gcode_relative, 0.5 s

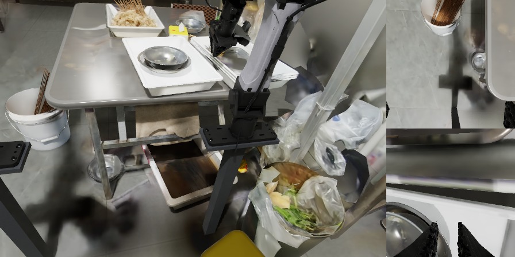R 322 -327 117, 37 4 -93, -92 -9 -37, 20. L 279 357 313, 46 0 -89, 0 -100 0, 94. Camera -414 -17 427, 72 -27 -64, -25 -96 12

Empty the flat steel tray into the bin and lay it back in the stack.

T1 G91 G1 X-9.0 Y-61.1 Z2.4 A0.0 B1.3 C-0.2 S20.4
